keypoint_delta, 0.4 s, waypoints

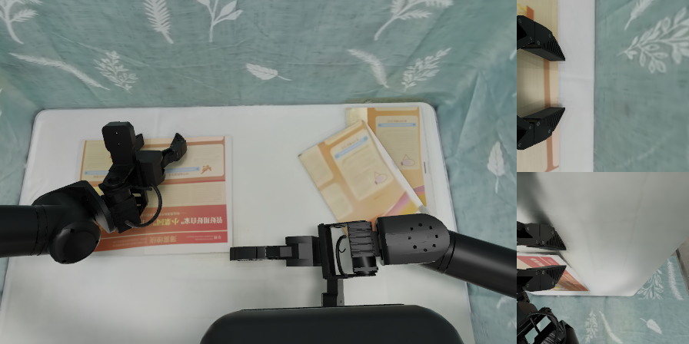R -40 736 31, -88 48 -1, -48 -88 -1, 26. L -232 749 298, -1 70 71, 100 -1 2, 79. Camera 761, 0 96 28, 100 0 0

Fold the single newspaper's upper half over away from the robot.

R491500504503506500498499500 L499502500495502498504501499
